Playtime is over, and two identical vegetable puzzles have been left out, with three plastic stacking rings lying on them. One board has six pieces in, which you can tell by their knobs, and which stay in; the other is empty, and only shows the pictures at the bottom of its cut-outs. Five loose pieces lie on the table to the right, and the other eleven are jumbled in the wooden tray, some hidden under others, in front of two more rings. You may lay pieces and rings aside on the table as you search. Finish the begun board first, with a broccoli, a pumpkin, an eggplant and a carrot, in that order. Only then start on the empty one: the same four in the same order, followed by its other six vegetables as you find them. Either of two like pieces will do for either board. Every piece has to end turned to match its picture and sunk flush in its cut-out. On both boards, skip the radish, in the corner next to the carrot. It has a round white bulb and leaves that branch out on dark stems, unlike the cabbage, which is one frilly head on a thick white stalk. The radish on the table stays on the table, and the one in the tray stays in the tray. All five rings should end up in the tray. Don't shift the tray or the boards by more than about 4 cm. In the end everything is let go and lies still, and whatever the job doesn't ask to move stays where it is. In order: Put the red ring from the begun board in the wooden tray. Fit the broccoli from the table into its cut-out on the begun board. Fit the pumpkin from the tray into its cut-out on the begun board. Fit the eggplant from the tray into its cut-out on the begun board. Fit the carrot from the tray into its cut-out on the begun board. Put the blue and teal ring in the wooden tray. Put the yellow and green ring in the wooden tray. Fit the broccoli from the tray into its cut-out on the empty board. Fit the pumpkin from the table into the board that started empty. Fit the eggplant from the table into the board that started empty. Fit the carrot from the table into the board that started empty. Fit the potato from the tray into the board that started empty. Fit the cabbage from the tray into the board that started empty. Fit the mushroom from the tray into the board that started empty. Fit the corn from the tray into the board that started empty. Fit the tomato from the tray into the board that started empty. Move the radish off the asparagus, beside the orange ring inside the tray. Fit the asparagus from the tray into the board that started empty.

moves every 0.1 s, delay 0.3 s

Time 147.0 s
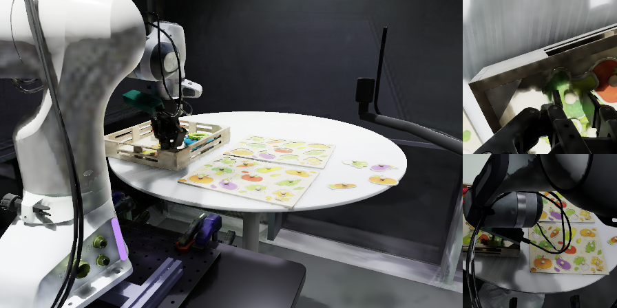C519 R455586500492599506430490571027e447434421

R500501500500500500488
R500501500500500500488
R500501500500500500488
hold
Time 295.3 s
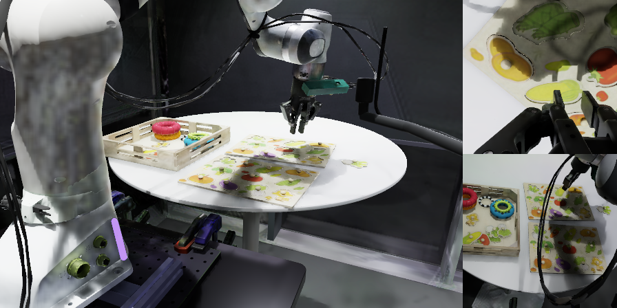C519 R549577531491599513410498457026e492469430

R446489482500484498500
R456490485500487498500
R455490484500486498500
R454489483500485498500
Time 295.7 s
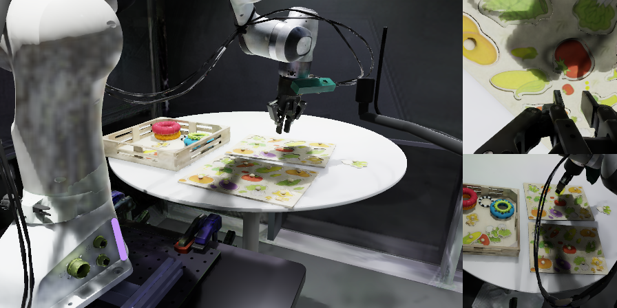C519 R538576528489599511415497447026e489461428

R449489483501483498500
R459490485501487498500
R457490485501487498500
R455490484501486498500
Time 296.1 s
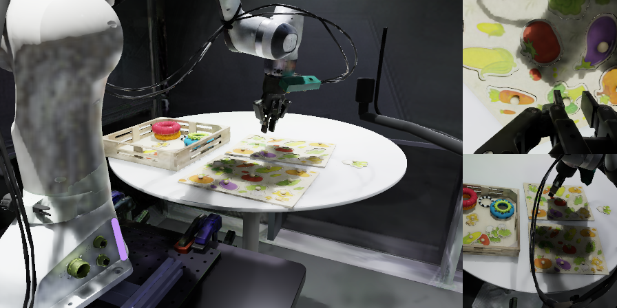C519 R524575526487599508424495435026e485454425

R449490483501483498500
R459491485501487498500
R458490485502486498500
R456489484502485498500
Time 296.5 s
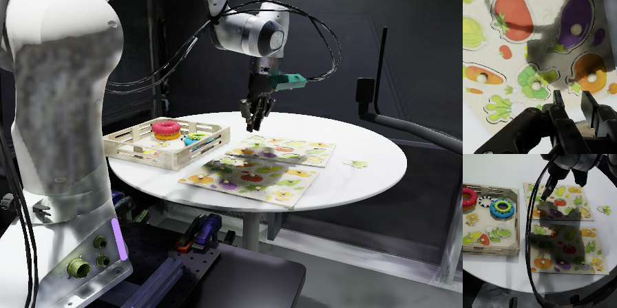C519 R515573524485599506431494428026e482450424

R451489483502483499500
R461490485502487498500
R460490485502487498500
R458490485502486498500
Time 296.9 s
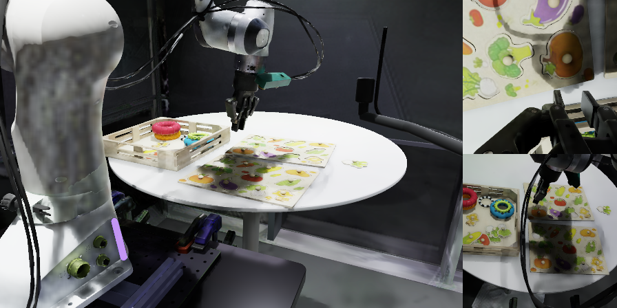C519 R503572521483599504441494420026e479446422

R452490484502484499500
R462491486503487498500
R460491486503486498500
R459491485503485498500
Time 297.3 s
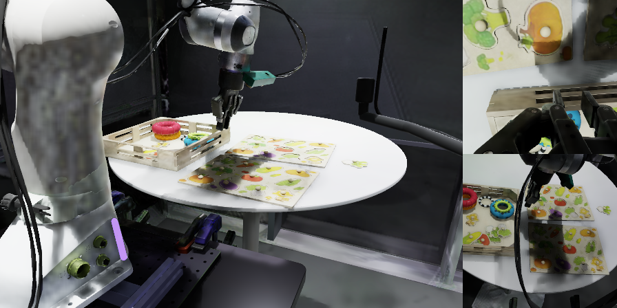C519 R492571519482598502451493413026e476442420

R453490484503484499500
R462491486503487499500
R465498487503487499500
R470503488503487499500
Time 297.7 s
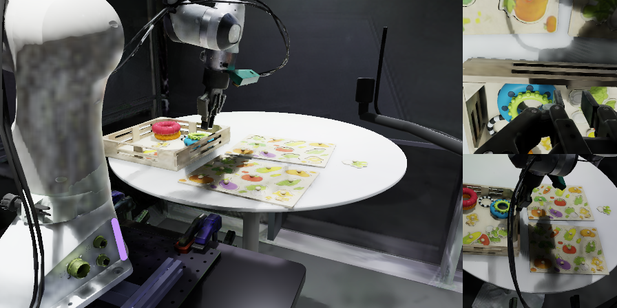C519 R480569516480598500462493408026e473440418

R472508489503487499500
R474509490503488499500
R478507492504490499500
R485508495504491499500
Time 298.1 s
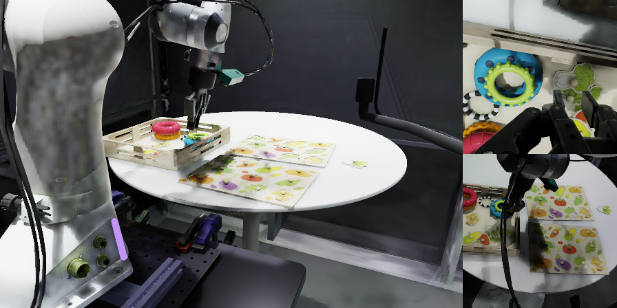C519 R471570514479598498474492404026e471438418

R490509496503492499500
R494510498503493499500
R495511499503493499500
R495512500503494499500
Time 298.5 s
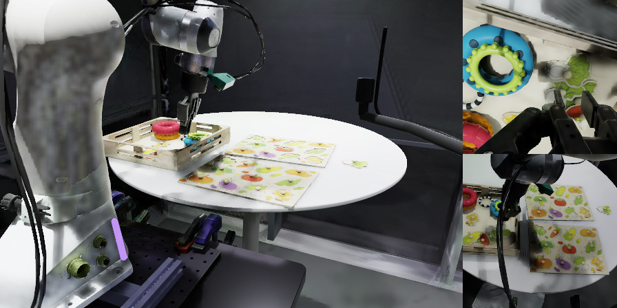C519 R466572512478598497481493402026e471438418

R495512500503494499500
R495510501503494499500
R496507501503495499500
R497504502503496499500
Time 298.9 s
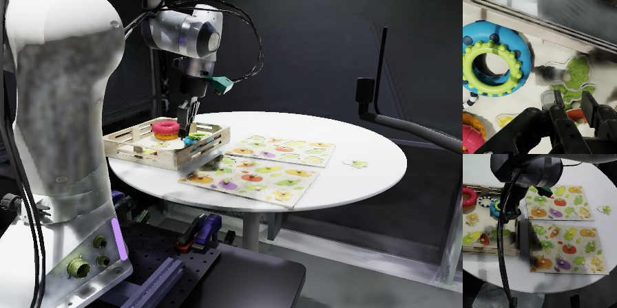C519 R465575511478597496486493401026e471439419

R497502503503497499500
R497500503503497499500
R498500503503497499500
R498500503503498499500
